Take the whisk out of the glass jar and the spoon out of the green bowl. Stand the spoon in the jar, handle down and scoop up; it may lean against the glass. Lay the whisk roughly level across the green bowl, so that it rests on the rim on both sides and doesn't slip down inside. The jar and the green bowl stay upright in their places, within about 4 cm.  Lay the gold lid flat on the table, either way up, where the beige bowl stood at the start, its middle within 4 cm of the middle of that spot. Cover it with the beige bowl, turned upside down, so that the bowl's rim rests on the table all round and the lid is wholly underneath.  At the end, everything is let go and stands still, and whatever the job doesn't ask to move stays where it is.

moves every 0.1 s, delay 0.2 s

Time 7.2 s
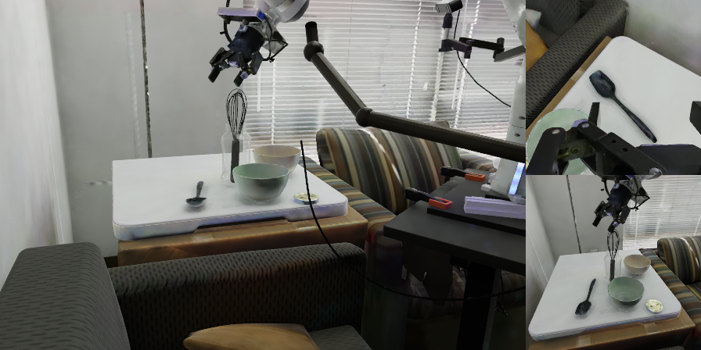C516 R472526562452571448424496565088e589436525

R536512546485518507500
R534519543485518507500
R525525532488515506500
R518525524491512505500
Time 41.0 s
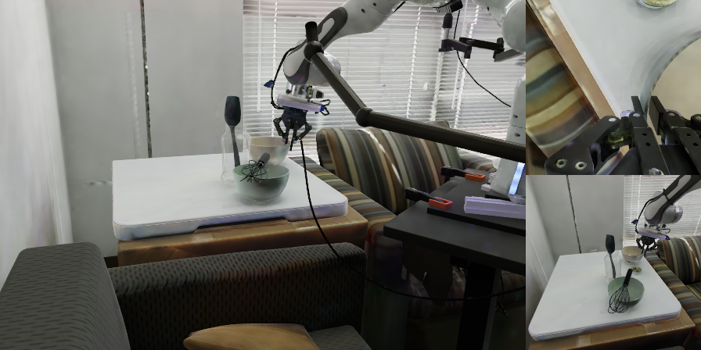C516 R518586631484599502402484513010e593463549

hold
R500488500501499499500
R499477500
R497459498507493493496
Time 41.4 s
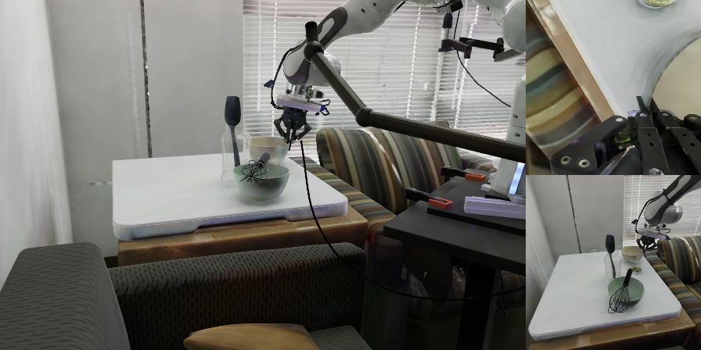C516 R518586631484599502402484513004e593462549

R496451496512488488496
R493448493515487484496
R494450495516486483496
R496453499516486482496
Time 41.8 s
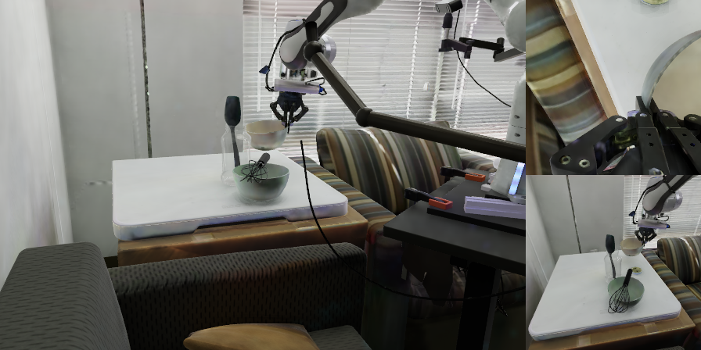C516 R516569630495599513400495498004e590453542

R494455497516487481496
R493459497516488480496
R493462498515488480496
R494472499514487480496
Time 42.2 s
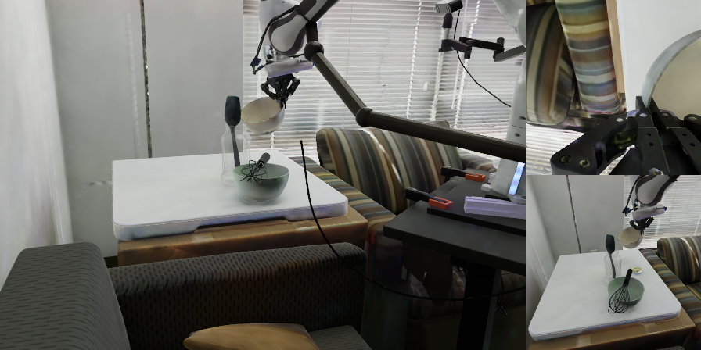C516 R513549629515592537405524478004e584445529

R493476500514486481496
R492485499514485481496
R492490498513484481496
R493498498512482483496
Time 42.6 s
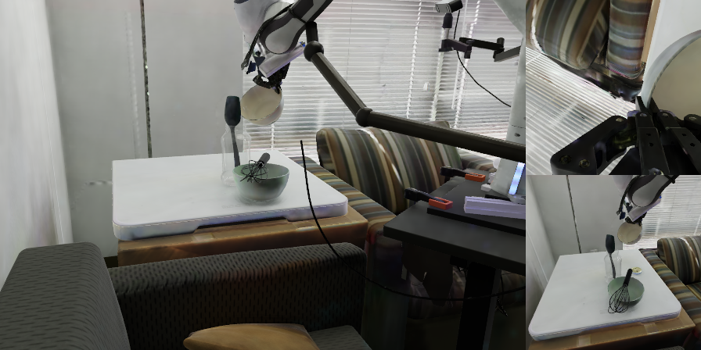C516 R509537628529575560423555468004e578444520

R493501499512481484496
R494507499512479486496
R493510499512478487496
R493515498511477489496
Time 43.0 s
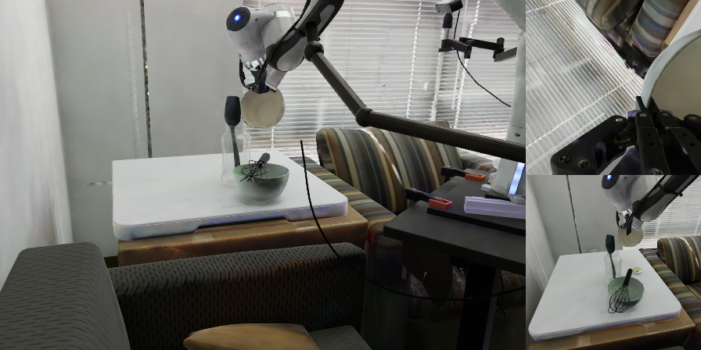C516 R505536627526555580450578463004e574446513

R493516499511477490496
R493518498511476491496
R493518498512476492496
R493519497512475493496
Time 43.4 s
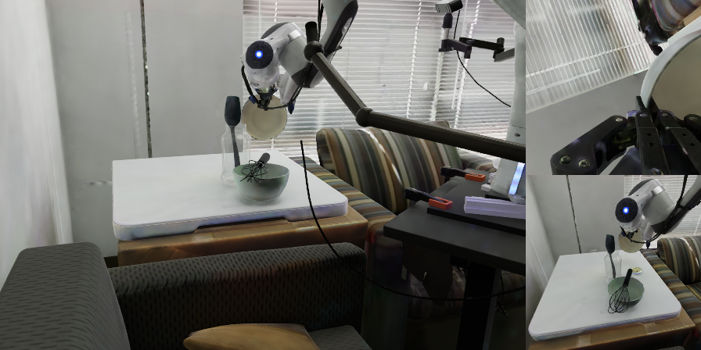C516 R502543626504538593478591464004e571447508

R493520498511475494496
R493521497510476494496
R494521498509477494496
R496524498506485497496
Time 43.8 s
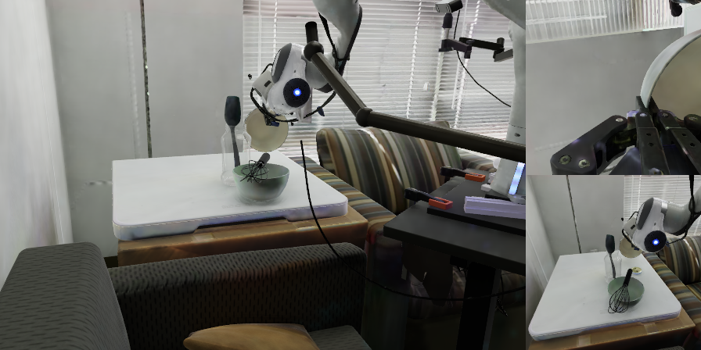C516 R498551624474523594500597476004e566454503

R499526499502493500496
R499520500
R499514500
R501510501
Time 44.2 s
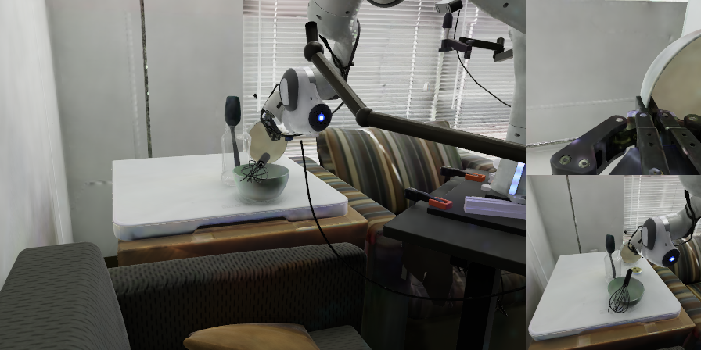C516 R497561624458517589508598485004e563461503

R500511500
R501510500
R502510500
R502510499
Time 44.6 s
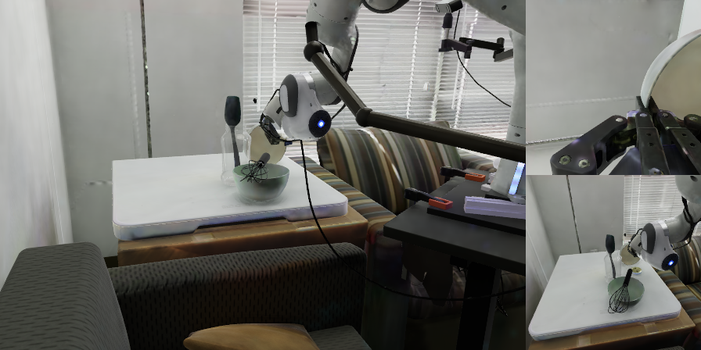C516 R496563624457516589507599486004e562463504

R502510499
R502510499
R502510499
R502510499
R502510499
R503510495498500499514
R505510492
R508510485498500499505
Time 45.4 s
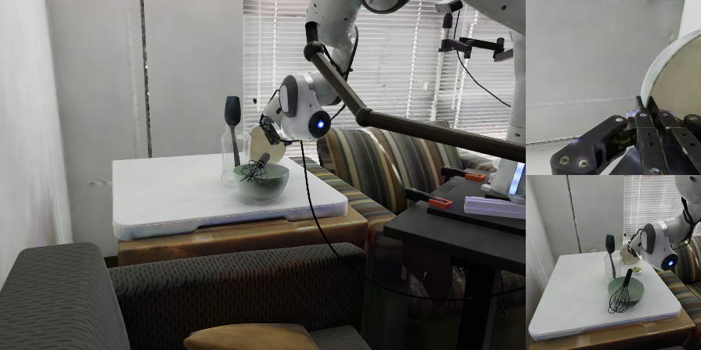C516 R496563624457516589507599486005e562463504

R510506480499500500495
R511506478499500500495
R512511477
R512514479498500499506
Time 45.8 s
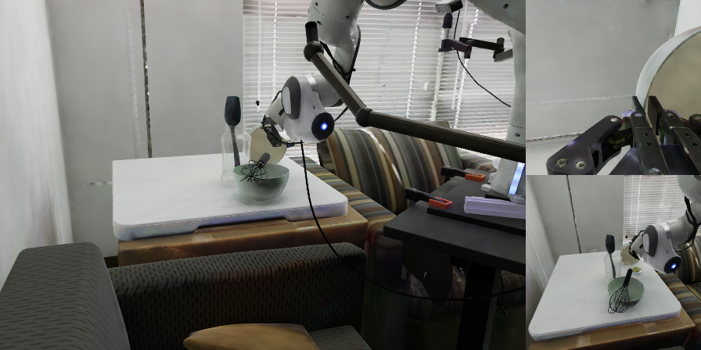C516 R498563619457516589507599486012e562461502

R512514479
R511516479497501499506
R511516480
R511516481498500499506
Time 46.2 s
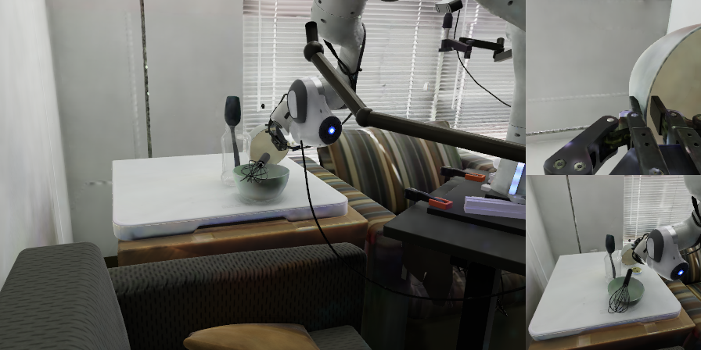C516 R502565612457515589507599486018e562459497

R511515481
R512514481497500499513
R511510482496501499509
R510514484494501498518
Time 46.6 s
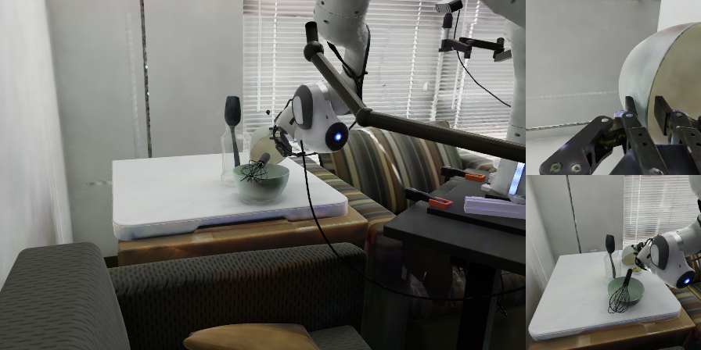C516 R505568605457516589507599486026e563457494

R507514487494500497511
R506517490491500496527
R504518494490500495518
R502517499489500495534
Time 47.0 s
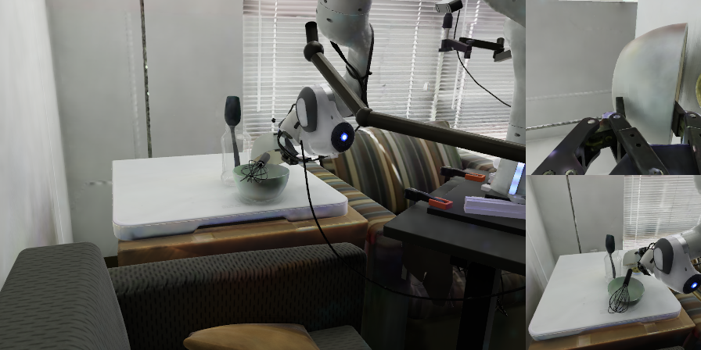C516 R508574599458525587511597478045e563455493

R500519501489500495524
R501518499490500496523
R501515498492500497514
R503511492495500498505
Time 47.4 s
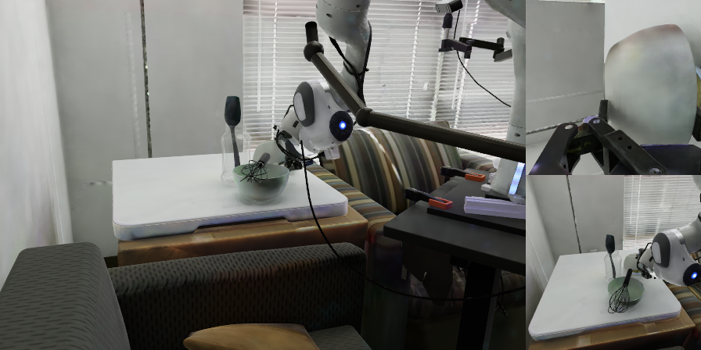C516 R509581598460540582518592464078e564455498

R505508488497500498500
R507505484
R509502483
R510500480
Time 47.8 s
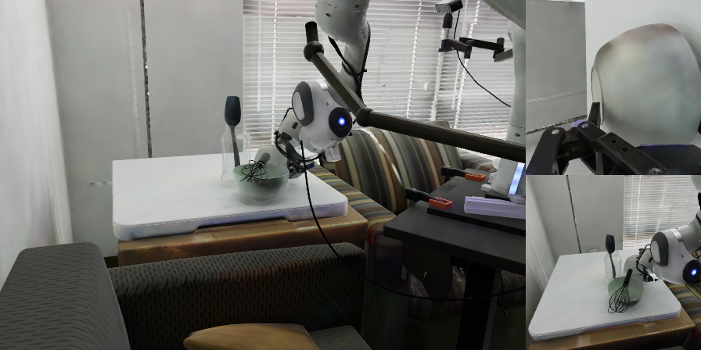C516 R510585595462547580521588458088e565454499

R512499477
R514494474
R514490472498500500500
R515482472496500499500
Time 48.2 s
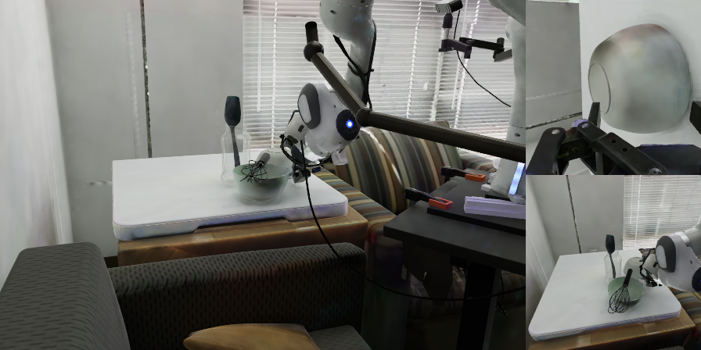C516 R514585587462547579521588458088e566451496

R514476473495500498500
R513470478496501497500
R511467482496501497500
R508473488496500498500
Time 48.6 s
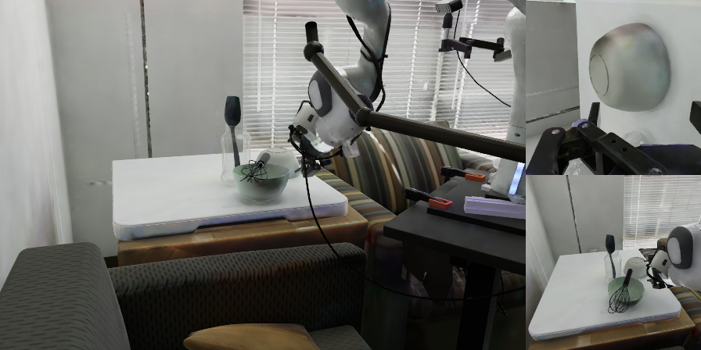C516 R519577576462552577522586454088e573440492

R506479493497500499500
R504492498
R502500497
R502502498
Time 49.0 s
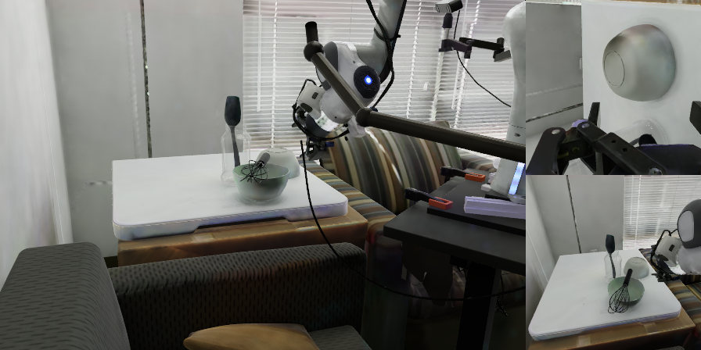C516 R522567572464555575524583450088e582429491

hold
hold
hold
hold
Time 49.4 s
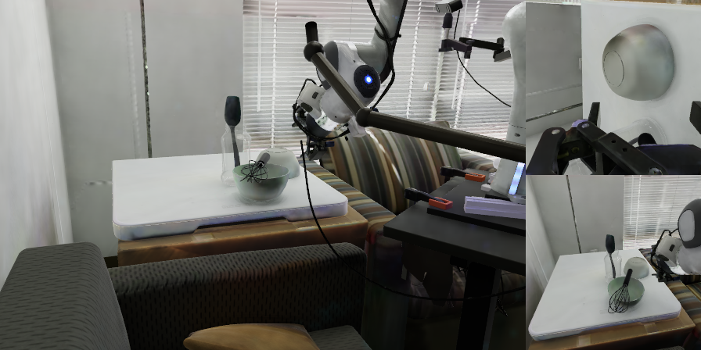C516 R522567572464556575524583450088e582429491

hold
hold
hold
hold
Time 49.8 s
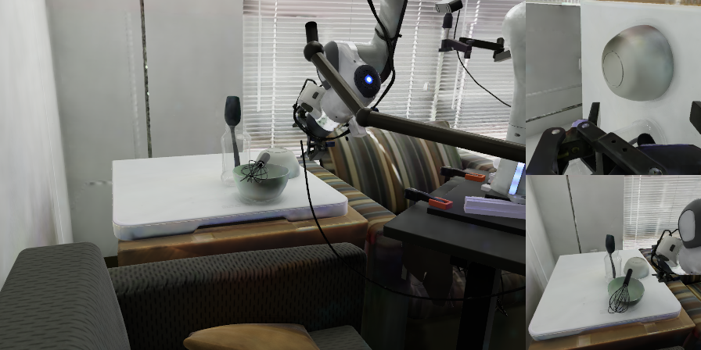C516 R522567571464556575524583450088e582429491

hold
hold
hold
hold
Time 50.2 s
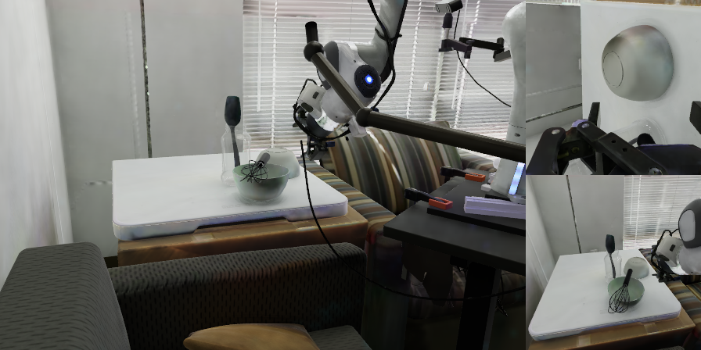C516 R522567571464556575524583450088e582429491

hold
hold
hold
hold
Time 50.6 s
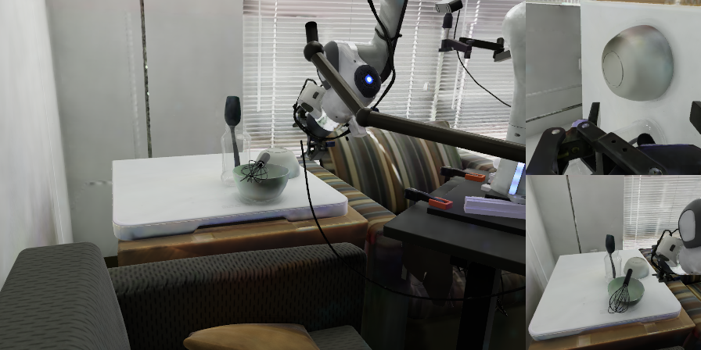C516 R522567571464556575524583450088e583429491

done
